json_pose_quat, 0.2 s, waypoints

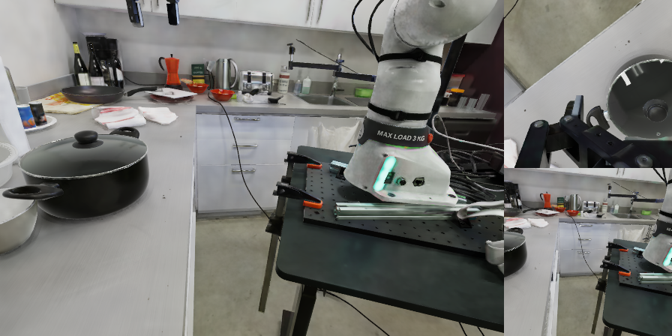R 479 78 375, -1 -13 -99, 22 97 -12, 88. Camera 175 568 359, 18 -88 -44, -97 -23 7
{"arm": {"position": [0.479, 0.078, 0.375], "rotation": [0.002, 0.112, 0.992, -0.063], "gripper": 0.088}}

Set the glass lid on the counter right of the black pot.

{"arm": {"position": [0.565, 0.104, 0.326], "rotation": [-0.004, 0.121, 0.992, -0.040]}}
